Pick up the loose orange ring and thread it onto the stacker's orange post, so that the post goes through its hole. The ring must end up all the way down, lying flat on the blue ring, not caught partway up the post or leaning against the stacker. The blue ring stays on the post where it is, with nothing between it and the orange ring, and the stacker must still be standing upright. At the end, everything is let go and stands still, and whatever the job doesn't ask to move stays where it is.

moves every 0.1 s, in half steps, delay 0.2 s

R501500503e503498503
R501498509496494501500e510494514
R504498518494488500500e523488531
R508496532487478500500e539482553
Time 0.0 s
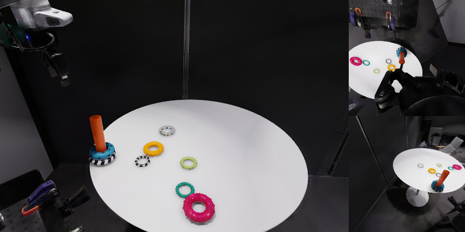C529 R409557405498599514427489568088e366459289

R516496548483470501500e556478578
R524500561477462501500e575476603
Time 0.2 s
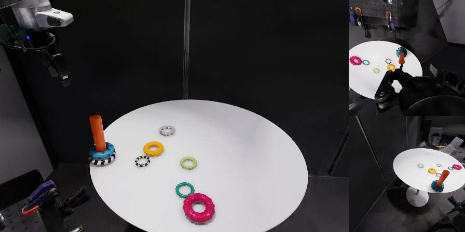C529 R410557406498599513426490567088e367459290

R534506573472456503500e590478628
R548516584469452504500e604486649
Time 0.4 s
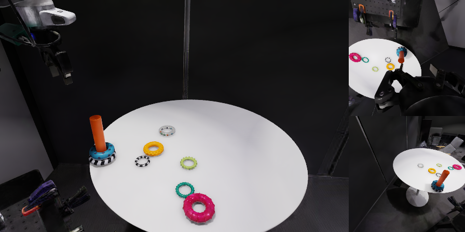C529 R410557408498600510422493562088e369458294

R562528591465450505500e614498667
R577544596463448504500e621516680
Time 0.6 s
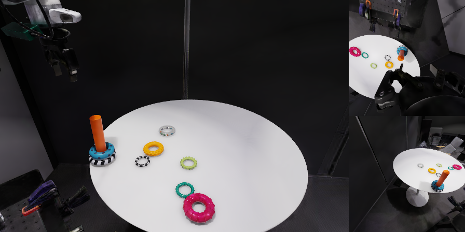C529 R412557412498600504416497554088e374456301

R592560597461448504500e626536690
R605576597459446503500e624560696
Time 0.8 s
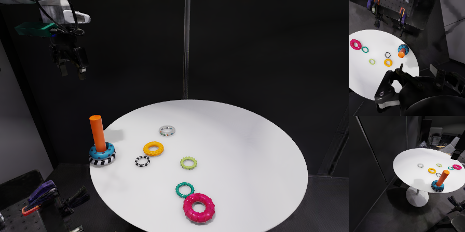C529 R416558417498600496410500543088e381456311

R615592592455448502500e619584698
R625608585454450504500e616608695
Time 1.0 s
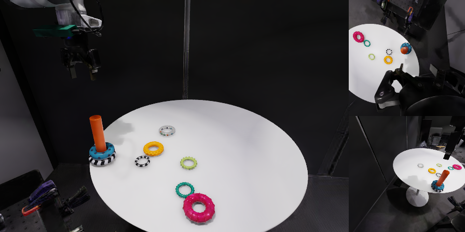C529 R422563423499599487405503531088e389457323

R634620573453452503500e607630688
R638632559453454503500e599650677
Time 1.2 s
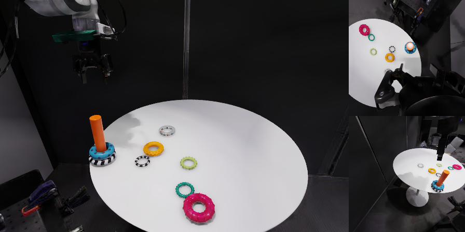C529 R430569428502597476402506518088e397462335

R636638546451458500500e584666664
R630640533451460500500e571680646
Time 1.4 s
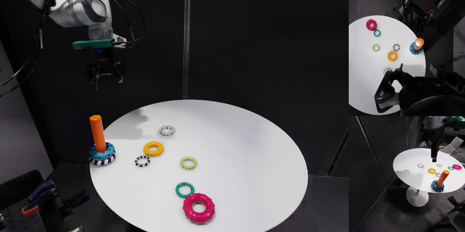C529 R439578432505594466400507506088e404469348

R623638523452464499500e556688629
R615632509453468497500e543690612
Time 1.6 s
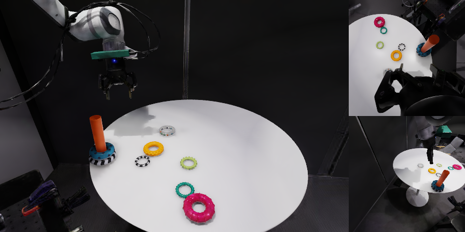C529 R449589433508589456400507495088e411480358

R606624500454470497500e532688593
R596612492457474496500e521680575
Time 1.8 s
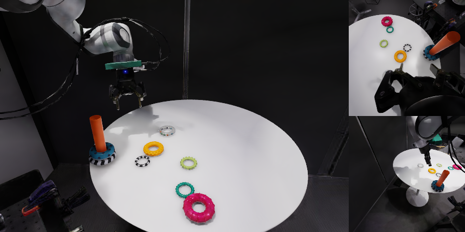C529 R457600433513583446401506485088e415491366

R585596486461478495500e512668557
R570580486465482497500e504650544
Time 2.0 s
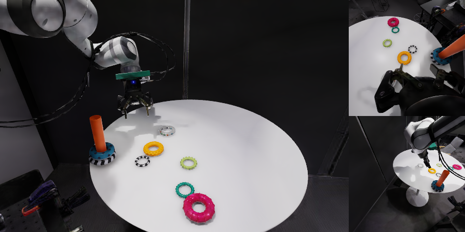C529 R465610431517577438403504477088e418503373

R560560486472484497500e500628532
R545542492478488497500e497604522
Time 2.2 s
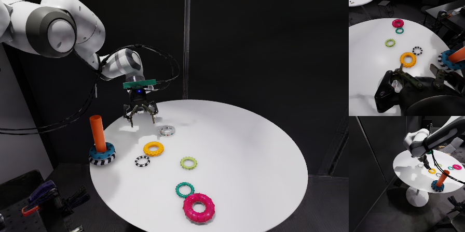C529 R470618429521570432404502472088e420514376

R532522498484490497500e495574515
R521504505491494497500e492548510
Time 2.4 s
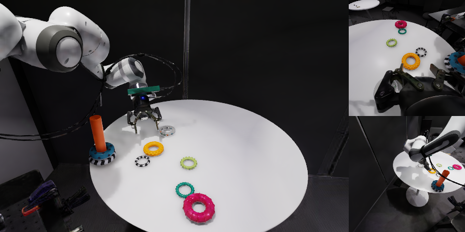C529 R474624426524566428405500469088e420522378

R516492508494494498500
R512486508496496499500
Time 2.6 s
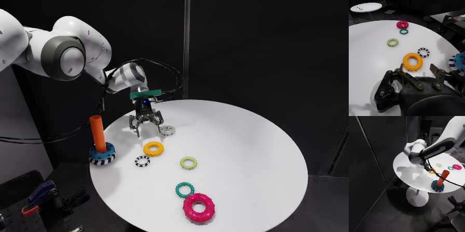C529 R476627426525563427405500468088e420527379

R511484506
R509488505
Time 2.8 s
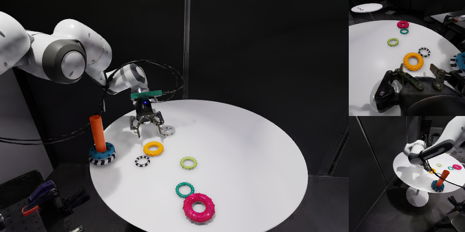C529 R476627426525563426406500467088e420528379

R509490503496496499500
R508494503
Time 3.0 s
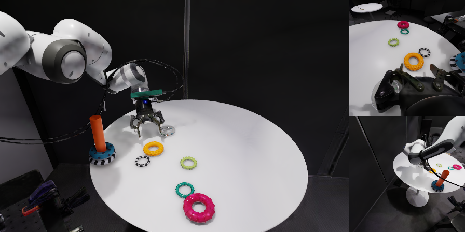C529 R476626426525563426406500467088e420528379

R506498502
hold
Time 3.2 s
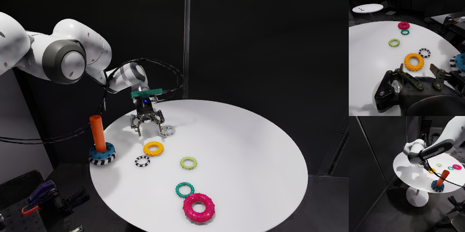C529 R477626427526562426406499466088e420529380

hold
hold
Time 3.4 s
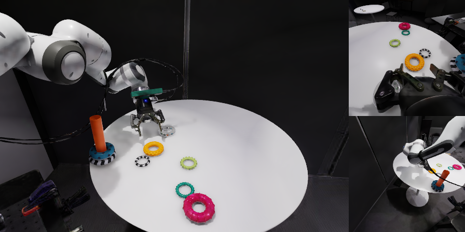C529 R477625427527562426406500466088e419529380

hold
hold
